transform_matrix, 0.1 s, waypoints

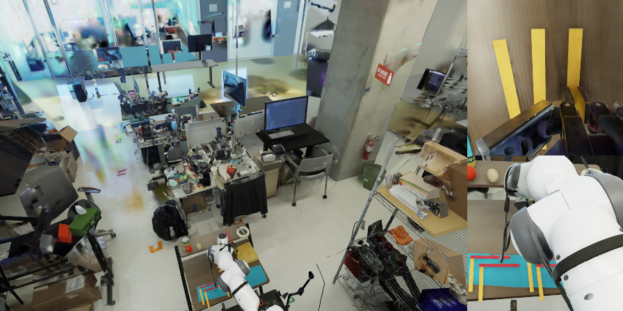R 731 26 13, 0 0 -100, 100 -5 0, 11. Camera -528 370 2040, 77 -27 -57, -33 -95 0
matrix: 0.045 0.999 -0.001 0.731 0.999 -0.045 0.000 0.026 0.000 -0.001 -1.000 0.013; gripper: 0.011

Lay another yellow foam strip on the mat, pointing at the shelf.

matrix: 0.048 0.999 -0.004 0.720 0.999 -0.048 0.000 0.018 0.000 -0.004 -1.000 0.042; gripper: 0.000
